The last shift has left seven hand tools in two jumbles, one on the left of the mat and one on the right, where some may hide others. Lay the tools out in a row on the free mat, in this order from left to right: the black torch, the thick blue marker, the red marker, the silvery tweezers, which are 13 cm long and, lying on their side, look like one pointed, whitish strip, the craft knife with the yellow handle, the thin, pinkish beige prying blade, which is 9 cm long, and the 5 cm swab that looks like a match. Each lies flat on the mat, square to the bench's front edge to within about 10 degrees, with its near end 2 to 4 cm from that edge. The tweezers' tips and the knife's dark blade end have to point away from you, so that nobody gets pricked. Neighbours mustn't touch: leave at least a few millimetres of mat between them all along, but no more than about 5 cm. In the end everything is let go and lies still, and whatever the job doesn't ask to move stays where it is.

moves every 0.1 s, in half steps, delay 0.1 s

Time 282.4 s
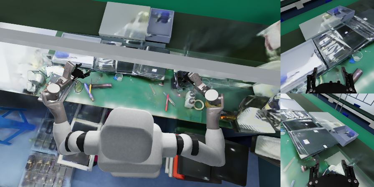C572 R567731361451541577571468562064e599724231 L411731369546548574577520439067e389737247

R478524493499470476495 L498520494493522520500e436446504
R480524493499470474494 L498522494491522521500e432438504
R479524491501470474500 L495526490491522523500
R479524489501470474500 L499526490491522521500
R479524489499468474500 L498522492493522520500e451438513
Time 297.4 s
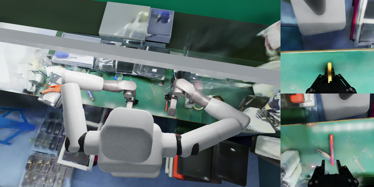C572 R552769321500600502403500525033e614687271 L485786320498600493402499517009e415677322

L502506500500500500514
L502502498500500500514
L500502498500500500512
L500500500
hold
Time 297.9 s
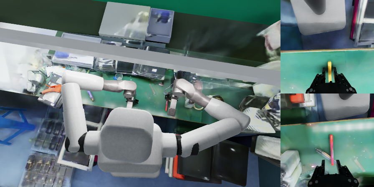C572 R552769321500600502403500525033e614687271 L485786320498600493402499517021e415677322

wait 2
L496478500
L494454500
L469458512502492500500
L445476519504486500500
L431486520502484500500
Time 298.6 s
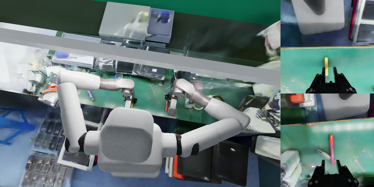C572 R552769321500600502403500525033e614687271 L481780321498600493401499514022e410673320

L429488518502484500500
L429490520502484500500
L429492518502482500500
L457494510502490500500
L457494510502490500506
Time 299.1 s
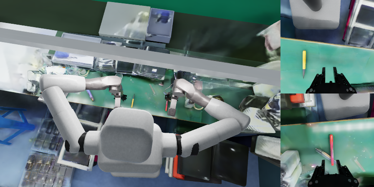C572 R552769321500600502403500525033e614687271 L464777325498600494400498501022e395670314

L443492515502486500506e456484470
L427492520502482500500e448486461
L455494513502490500500
L457496512502490500500
L445494515502486500500
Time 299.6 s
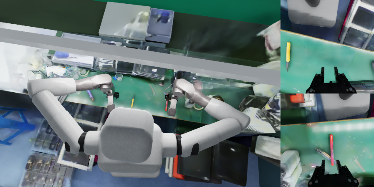C572 R552769321500600502403500525033e614687271 L451776329499600496401498490027e386667307

L429492518502482500500
L457494510500490500500
L455494513500490500505
L441492517502486500505e460514456
L425492520504482502500e455518446
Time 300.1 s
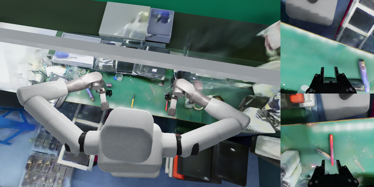C572 R552769321500600502403500525033e614687271 L439774332500600496402499480029e377667299

L459496510502488500500
L459496510500490500500
L441492517502486500500
L425492522502482500500
L455496513502490500500
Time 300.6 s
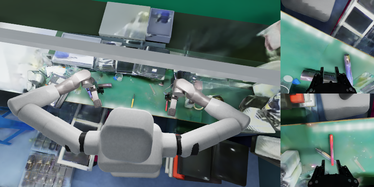C572 R552769321500600502403500525033e614687271 L423772336499600498406499467032e369669288

L457494512502490500505
L453494513500488500505
L447494515502486500500
L459496510502490500500e487512475
L468498508500492500500
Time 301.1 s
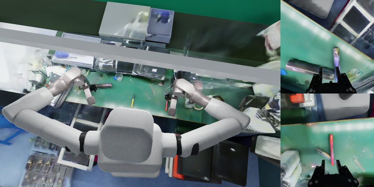C572 R552769321500600502403500525033e614687271 L412771339500600499409499459036e365670282

L476498505500494500500
L478498505500494500500
L482498505
L484498505502496500500
L484498505
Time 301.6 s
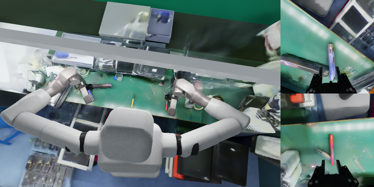C572 R552769321500600502403500525033e614687271 L406770341500600499411499454036e364672279

L486498505500496500500
L486498505
L490498503
L494498502
hold
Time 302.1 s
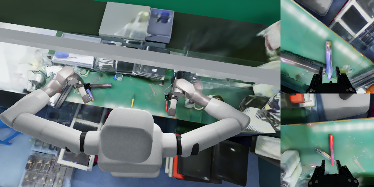C572 R552769321500600502403500525033e614687271 L403770341500600499412500452036e363672278

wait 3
L500520500502498502500
L500542500
L502550492
L500546494
L500540496
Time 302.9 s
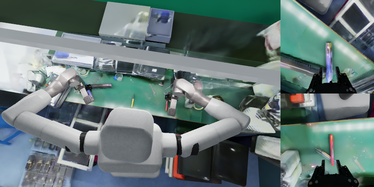C572 R552769321500600502403500525033e614687271 L403777342499600501413500451036e364673280

L500536496
L500532496
L502532498e502520508
L502520498498498500464e500518504
L502510496498498498464
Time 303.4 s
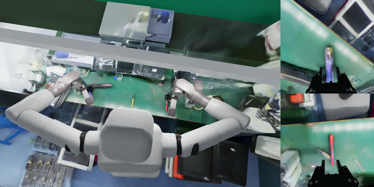C572 R552769321500600502403500525033e614687271 L403784342499600500413499451030e365675282

L500502500500500500477
L500502500500500500479
L500502500500500500479
L502502500500500500479
L502486500
L500470500
L502440502
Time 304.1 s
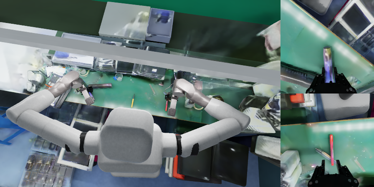C572 R552769321500600502403500525033e614687271 L402783341499600499413499451023e365676282

L502420502
L504444508
L502480508
hold
hold
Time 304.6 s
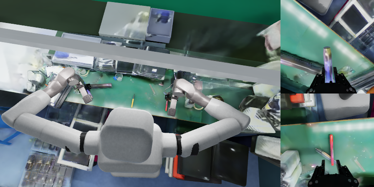C572 R552769321500600502403500525033e614687271 L403772342499600500413499451023e363674278

hold
L522500497500508500490
L544500494500516500490
L564502493500524500490
L574502492500526500490
L570502492500524500490
L570502492500524500490
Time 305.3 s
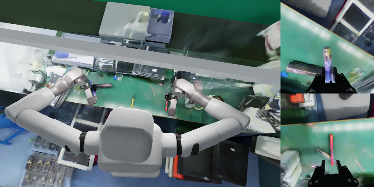C572 R552769321500600502403500525033e614687271 L413772340499600500407499464023e366673283

L572504490500526500490
L572504490500526498490
L570504490500526498490
L574502492500526500490
L572502490500526500490
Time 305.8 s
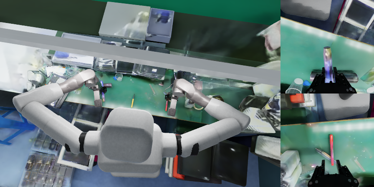C572 R552769321500600502403500525033e614687271 L432773338499600501401499487023e372672294

L572502490500526500490
L574504490500526500490
L572502490500526500490
L562514493500522500490
L554522495500518498490
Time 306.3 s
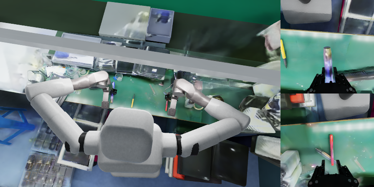C572 R552769321500600502403500525033e614687271 L449774336499600501400499509023e382672305

L542522492498514500490
L524526495498508500490e527504521
L510530499
L500528500
L502522498
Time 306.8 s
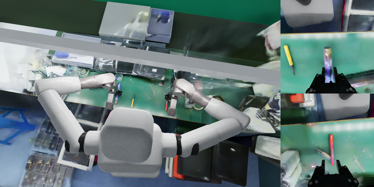C572 R552769321500600502403500525033e614687271 L456779336499600501401499517023e389674310

L502518498
L500518498
L500516498
L502514498
L502512498
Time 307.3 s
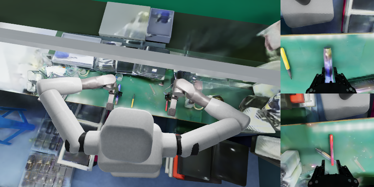C572 R552769321500600502403500525033e614687271 L456783335499600500401499517023e390676311

L502510498
L502506498500502500514
L502502500500502500513
L502502498500500500510
L502502498
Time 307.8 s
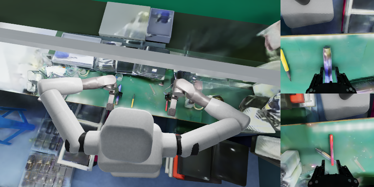C572 R552769321500600502403500525033e614687271 L456785335499600501402499518033e390676311

L500502498
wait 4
L500474500
L498450500500498500500
L489450515502482500500
L481464521502466500500
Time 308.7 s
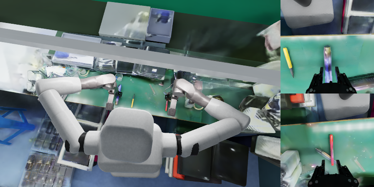C572 R552769321500600502403500525033e614687271 L456779335499600500401499515034e389674310

L475478521502460500500
L475486519502462500500
L473492520502462500505
L473492520500462500505
L473492520500460500500
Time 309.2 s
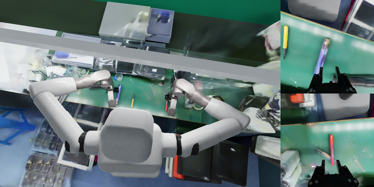C572 R552769321500600502403500525033e614687271 L450776339499600500402499481037e384672306

L473492522502460500500
L473492520502460500500e489486489
L473492518500460500500e491484490
L471490520500462502500
L471492520500462500500
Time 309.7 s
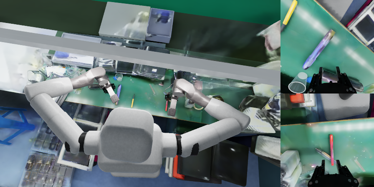C572 R552769321500600502403500525033e614687271 L444774342499600499415499447038e381671304

L473492520502460500506
L473492520502460500506
L475492517500462500505
L473492518500460500500e496490494
L473492518500460500500e496488494
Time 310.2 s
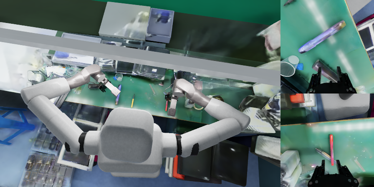C572 R552769321500600502403500525033e614687271 L438773346499600500436499423044e378671301

L471492520500462502500
L473492520500462500500
L475492519502460500500
L473494518502460500500
L477494515500464500500
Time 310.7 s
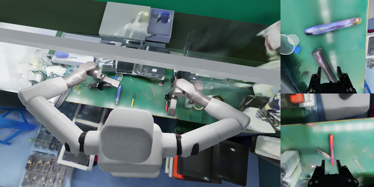C572 R552769321500600502403500525033e614687271 L432771350499600499467499406045e377670300

L485496513500478500500
L489496511502482498506
L486496509500480498506
L484496509500480500500e500494498
L488496509500482500500
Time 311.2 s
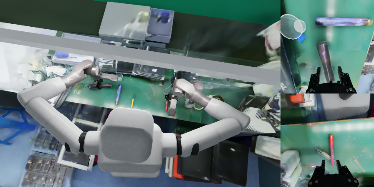C572 R552769321500600502403500525033e614687271 L428770353500600499491499400050e376671298

L489494511500482500500
L489494511500482500500
L490496509502488500500
L496498504
hold
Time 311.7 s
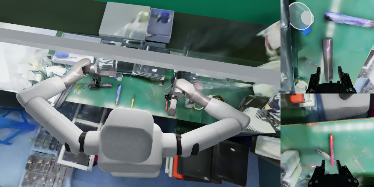C572 R552769321500600502403500525033e614687271 L425770355500600499504499400050e376671298

hold
hold
L498518500
L496536502
L496544498
L500544498
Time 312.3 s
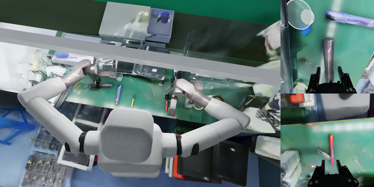C572 R552769321500600502403500525033e614687271 L425773356500600500504500400050e376672298

L500538498
L500532498
L500528500
L500528500
L502516500498500500460
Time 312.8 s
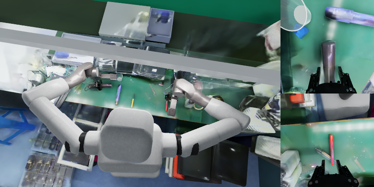C572 R552769321500600502403500525033e614687271 L425782355500600500504500400050e377676300

L502506498498500500460
L502500500500500500463
L502500500500500500465
L500500500500500500465
L500500500500500500465
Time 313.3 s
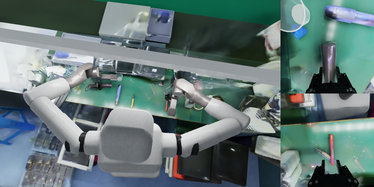C572 R552769321500600502403500525033e614687271 L425784355500600499505499400037e378677301

L502492500
L500484500
L500466502
L498454504
L498468504
L496488504e494504492
L496498502e496508494
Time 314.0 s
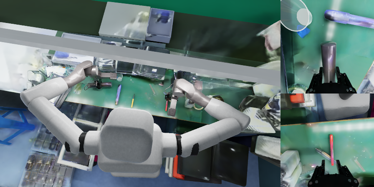C572 R552769321500600502403500525033e614687271 L425777355500600499504499400037e377675300

hold
hold
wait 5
L504498498500510500490
L506500496500518500490
L512502491500528500490
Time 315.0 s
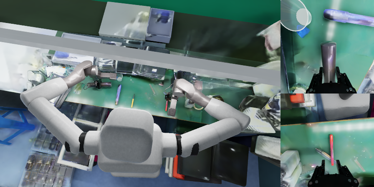C572 R552769321500600502403500525033e614687271 L425777355500600499500499400037e376675299

L513502487500534500490
L515502485500538500490
L515504487500540500490
L515504487498540500490
L515502485498538500490
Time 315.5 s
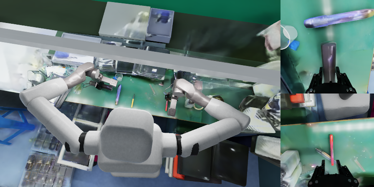C572 R552769321500600502403500525033e614687271 L427778353500600500472500404037e377674299

L515502487500538500490
L517502485500540500490
L517502485498540500490
L515502485498538500490
L515504487500538500490
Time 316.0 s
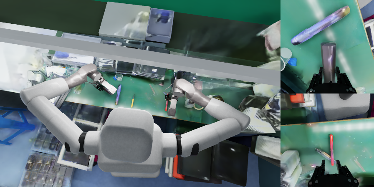C572 R552769321500600502403500525033e614687271 L431778350500600500438499422037e378672300

L515504487500538500490
L517502487500540500490
L517502487500540500490
L517502487500538500490
L517504487498538500490
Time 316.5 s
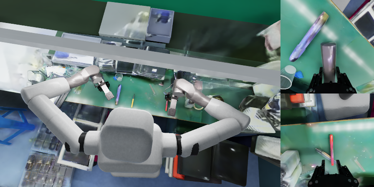C572 R552769321500600502403500525033e614687271 L434778347499600500414499448037e379671302

L517504487498540500490
L515502487500540500490
L515502487500538498490
L517502485500538498490e502510502
L517502485500538500490e502512504
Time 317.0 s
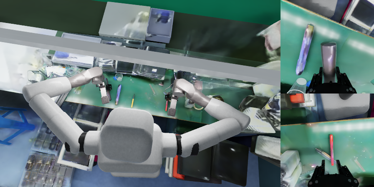C572 R552769321500600502403500525033e614687271 L438779345499600501402499481037e381670303

L519504483498538500490
L519506485498538500490
L517508485498536498490
L511514487498522498490
L508516492498508500490
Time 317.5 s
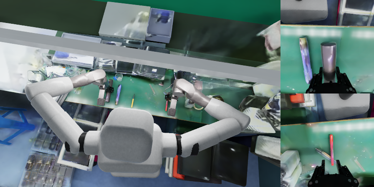C572 R552769321500600502403500525033e614687271 L441780343499600501401499513037e382671305

L504518494498504500490
L504518494498506500490
L502514494
L504510494
L502510496
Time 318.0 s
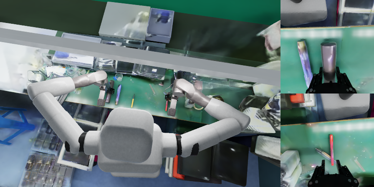C572 R552769321500600502403500525033e614687271 L441783342499600501402499517037e383673306

L502506496500500500514
L502502496500500500512
L502502494498500500509
L500502496
hold
